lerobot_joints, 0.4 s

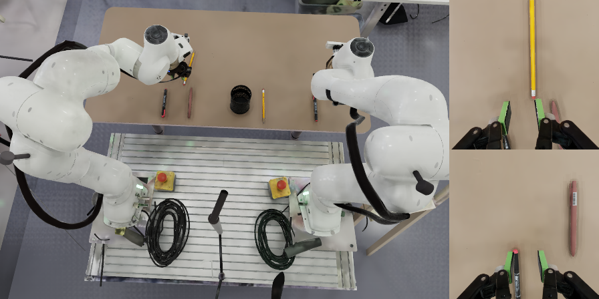R joints 4 -17 -3 -158 -3 154 5, 438 -400 64, 21 0 -98, 0 -100 0, 34. L joints -16 -7 -9 -146 7 150 -24, 454 203 59, 20 -2 -98, -12 -99 0, 34. Camera -207 -19 1116, 31 1 -95, 4 -100 0
{"right_j1.pos": 4.3, "right_j2.pos": -17.1, "right_j3.pos": -3.4, "right_j4.pos": -157.6, "right_j5.pos": -2.5, "right_j6.pos": 153.5, "right_j7.pos": 4.6, "right_grip.pos": 42, "left_j1.pos": -15.9, "left_j2.pos": -6.9, "left_j3.pos": -9.3, "left_j4.pos": -145.5, "left_j5.pos": 7.3, "left_j6.pos": 150.5, "left_j7.pos": -23.5, "left_grip.pos": 42}

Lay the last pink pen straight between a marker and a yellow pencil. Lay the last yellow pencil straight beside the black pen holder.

{"right_j1.pos": 3.1, "right_j2.pos": -11.0, "right_j3.pos": -9.0, "right_j4.pos": -152.5, "right_j5.pos": -0.6, "right_j6.pos": 154.1, "right_j7.pos": -4.2, "right_grip.pos": 42, "left_j1.pos": -15.8, "left_j2.pos": -2.5, "left_j3.pos": -9.5, "left_j4.pos": -141.6, "left_j5.pos": 8.8, "left_j6.pos": 151.3, "left_j7.pos": -23.1, "left_grip.pos": 42}
